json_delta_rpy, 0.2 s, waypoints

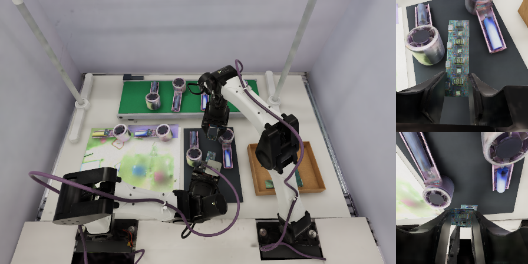R 315 -48 127, -6 4 -100, -19 -98 -2, 27. L 179 -28 80, 92 -21 -34, -24 -97 -5, 28. Camera -113 9 851, 52 0 -86, 2 -100 2

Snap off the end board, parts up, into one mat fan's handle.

{"right": {"position": {"x": -30.7, "y": 39.5, "z": -20.0}, "rotation": {"roll": -3.0, "pitch": -9.6, "yaw": 7.1}, "grip": 0.00}, "left": {"position": {"x": 4.0, "y": -1.9, "z": 10.0}, "rotation": {"roll": -2.5, "pitch": -2.6, "yaw": 2.4}, "grip": 0.00}}
